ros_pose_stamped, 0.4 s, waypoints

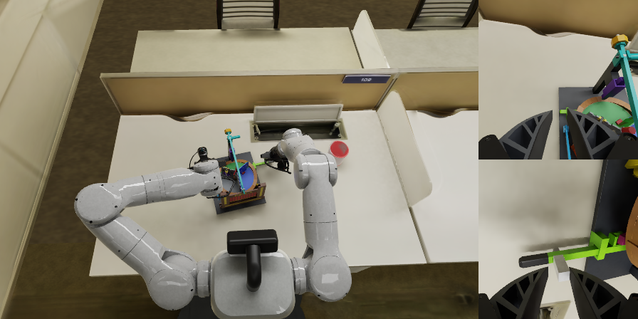R 567 -131 60, 22 31 -93, -22 94 26, 23. L 447 149 254, 63 12 -77, 21 -98 1, 26. Camera -106 45 1272, 48 -3 -87, -4 -100 1
right_pose: {position: {x: 0.5672, y: -0.1306, z: 0.0603}, orientation: {x: -0.091, y: 0.977, z: 0.144, w: 0.128}}
right_gripper: {position: 0.0231}
left_pose: {position: {x: 0.4469, y: 0.1487, z: 0.2536}, orientation: {x: -0.935, y: -0.102, z: -0.339, w: 0.029}}
left_gripper: {position: 0.0256}

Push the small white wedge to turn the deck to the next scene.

right_pose: {position: {x: 0.5670, y: -0.1453, z: 0.0569}, orientation: {x: -0.089, y: 0.979, z: 0.133, w: 0.125}}
right_gripper: {position: 0.0229}
left_pose: {position: {x: 0.4467, y: 0.1489, z: 0.2533}, orientation: {x: -0.935, y: -0.104, z: -0.338, w: 0.029}}
left_gripper: {position: 0.0265}
